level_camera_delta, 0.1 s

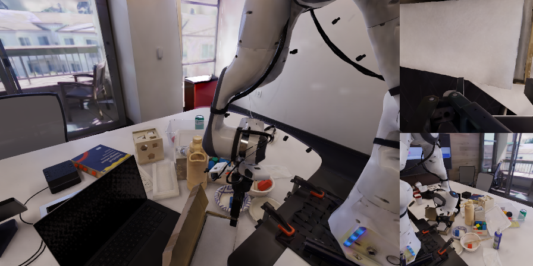R 131 574 442, -13 92 -37, 32 39 87, 74. Camera 662, 1 48 88, 100 -2 0

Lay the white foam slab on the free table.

R490509494500496500499
